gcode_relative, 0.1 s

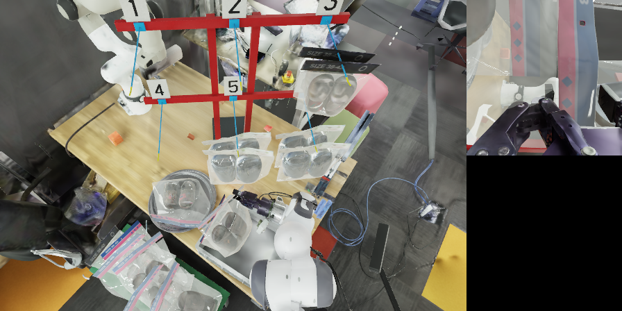R 674 14 249, 58 82 5, -8 0 100, 52. Camera 190 140 1439, 49 -12 -86, -22 -98 1

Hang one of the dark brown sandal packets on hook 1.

G91 G1 X-0.5 Y0.3 Z-0.4 A0.2 B0.3 C0.3 S11.6
